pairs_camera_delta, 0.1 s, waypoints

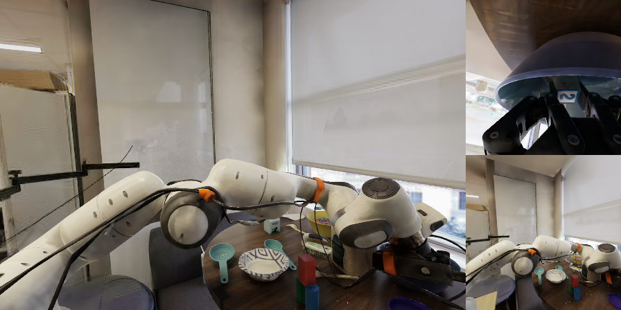R 524 314 624, 60 71 38, -65 14 75, 31. Camera 407, -2 -100 -8

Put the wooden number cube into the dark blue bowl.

position x=+2 y=-6 z=-8 rotation rx=+1.1 ry=+0.0 rz=+0.4 grip=-31
